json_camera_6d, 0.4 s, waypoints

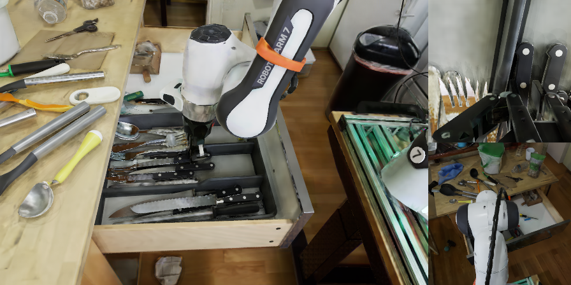R -56 35 730, -15 64 75, 27 76 -59, 22. Camera 630, 6 -66 -75
{"arm": {"position": [-0.056, 0.035, 0.730], "rotation": [0.953, -0.112, 0.282, 0.265, 0.760, -0.593], "gripper": 0.022}}

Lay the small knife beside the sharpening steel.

{"arm": {"position": [-0.053, 0.035, 0.730], "rotation": [0.953, -0.114, 0.281, 0.266, 0.760, -0.594], "gripper": 0.000}}
